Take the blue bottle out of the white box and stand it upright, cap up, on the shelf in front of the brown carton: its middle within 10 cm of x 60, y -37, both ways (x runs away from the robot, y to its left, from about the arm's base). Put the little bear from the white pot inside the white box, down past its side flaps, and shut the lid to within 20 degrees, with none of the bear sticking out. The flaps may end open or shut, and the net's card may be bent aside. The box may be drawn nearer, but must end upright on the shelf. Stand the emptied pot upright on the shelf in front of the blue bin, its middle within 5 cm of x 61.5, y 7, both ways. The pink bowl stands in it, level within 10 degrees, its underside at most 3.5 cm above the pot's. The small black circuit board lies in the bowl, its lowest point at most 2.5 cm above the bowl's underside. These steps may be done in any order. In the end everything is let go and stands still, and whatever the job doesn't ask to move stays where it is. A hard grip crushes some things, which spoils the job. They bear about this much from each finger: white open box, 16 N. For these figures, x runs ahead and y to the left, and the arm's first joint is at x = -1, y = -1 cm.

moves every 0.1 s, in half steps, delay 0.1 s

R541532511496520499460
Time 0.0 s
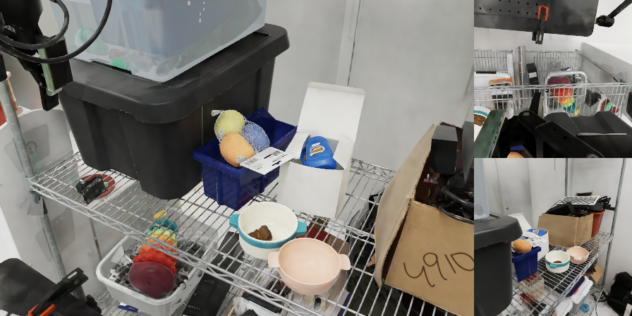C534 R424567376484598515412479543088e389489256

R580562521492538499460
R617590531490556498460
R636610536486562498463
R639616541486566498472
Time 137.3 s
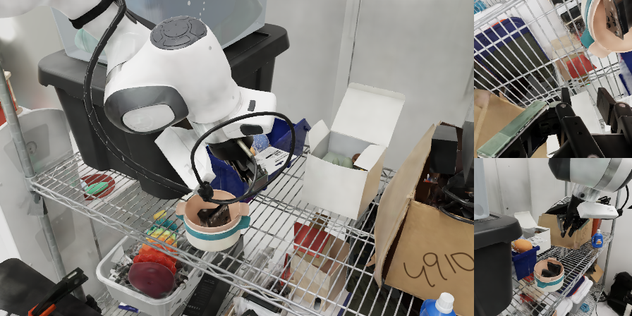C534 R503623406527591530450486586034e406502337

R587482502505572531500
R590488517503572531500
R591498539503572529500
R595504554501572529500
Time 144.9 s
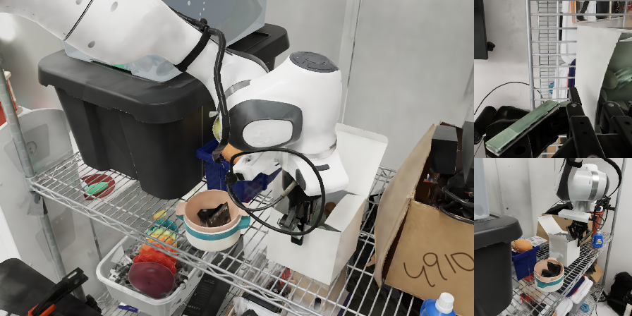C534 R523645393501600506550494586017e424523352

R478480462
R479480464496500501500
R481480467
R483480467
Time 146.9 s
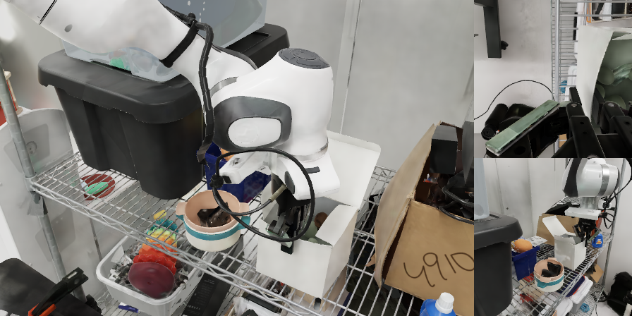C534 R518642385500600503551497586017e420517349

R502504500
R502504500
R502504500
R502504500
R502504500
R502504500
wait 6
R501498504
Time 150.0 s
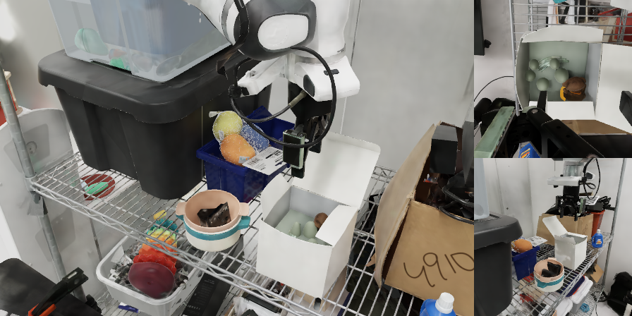C534 R526612407503600508548492587081e422515346

R570496605
R572510605
R574520607
R570524605
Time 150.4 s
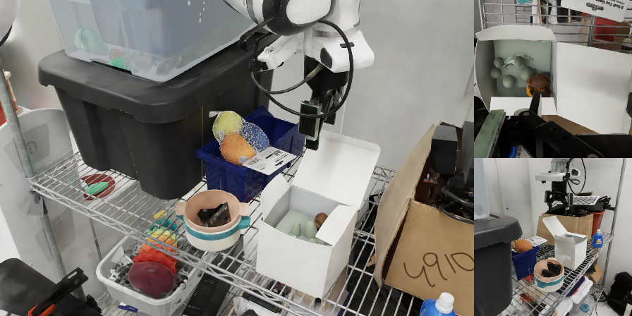C534 R534608422504600508548491588088e433525349

R556524582
R539518559
R519508544
R505502531
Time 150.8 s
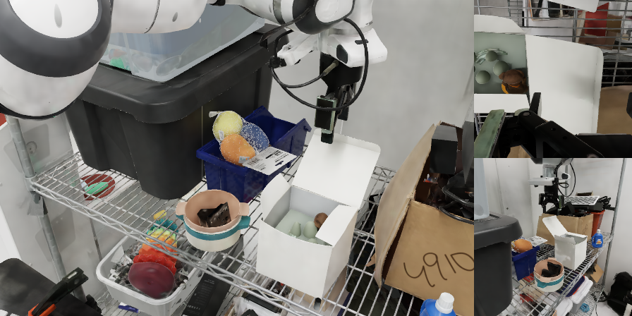C534 R542611430504600506548493587088e446540350

R498498524
R497498518
R498498514
R498502510
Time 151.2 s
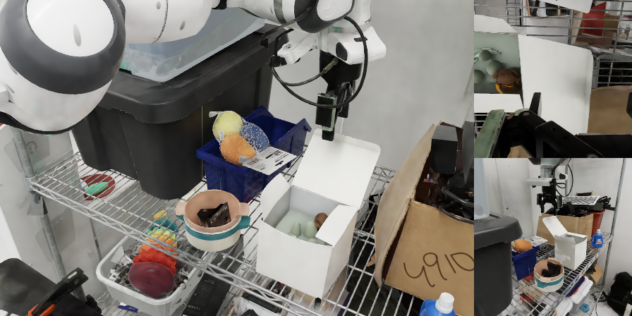C534 R543611433505600505547493588088e449544349

R499504506
R500504502
hold
hold
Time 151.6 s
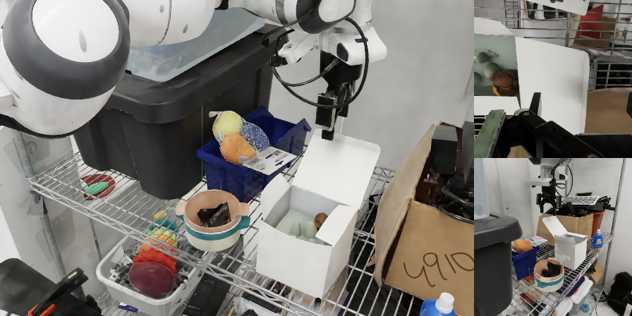C534 R543611434504600507547492588088e450545349

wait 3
R495520491497502504500
R492540485493504505500
R491562478493504507500
R493574479493504505500
R495578481495504503500
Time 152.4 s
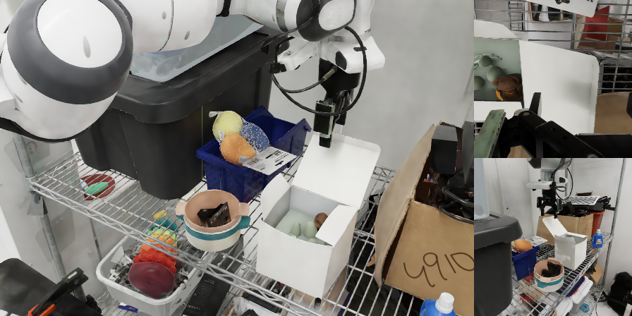C534 R541617432502600504548495588088e450547349

R498578488
R496554485
R491530482
R485510477
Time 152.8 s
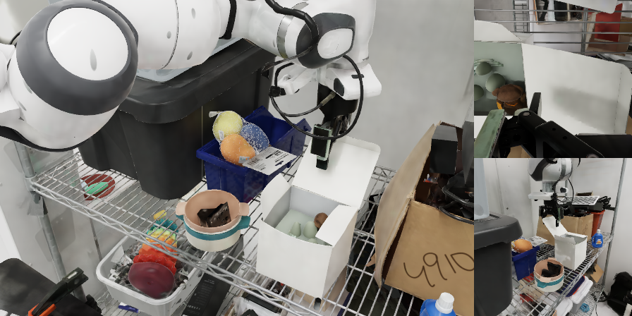C534 R541628430500600503550498587088e449550350

R482496473
R476474460502496498500
R472456451505496497500
R464448437509496495500
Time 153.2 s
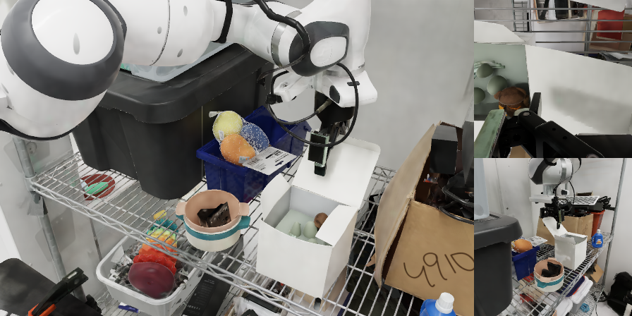C534 R540629428502600503550497586088e445546352

R453446429511498494500
R441452413513498494500
R431462404513496496500e398352465
R423472390509496497500e408358455
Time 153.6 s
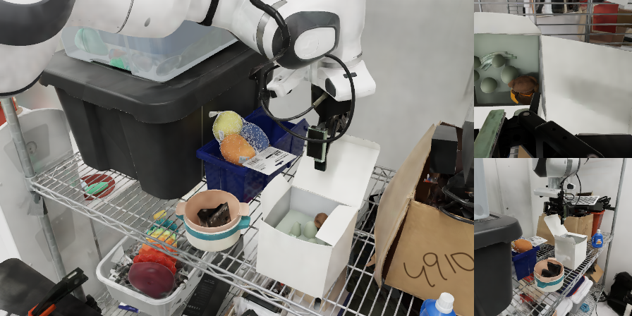C534 R539622423507600507550491586088e436534353

R418482383506496501500
R428490397502494502500
R426502397499494504500
R428510395498492502500
